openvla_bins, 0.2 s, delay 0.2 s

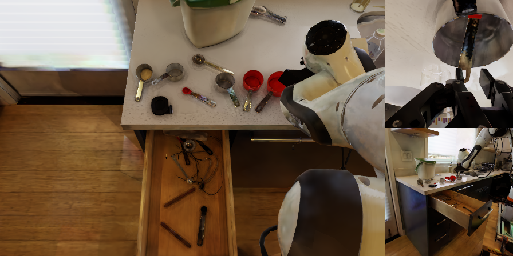R 395 -161 784, 44 2 90, -66 -67 34, 27. Camera 691, 0 -46 -89

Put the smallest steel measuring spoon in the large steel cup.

128 128 127 128 128 128 79
